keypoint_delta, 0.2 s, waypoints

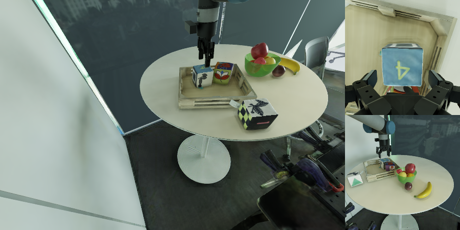R 121 264 587, 0 100 0, -14 0 99, 85. Camera 379, -7 72 70, 100 9 0

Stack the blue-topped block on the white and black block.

R499502501502501495500501504
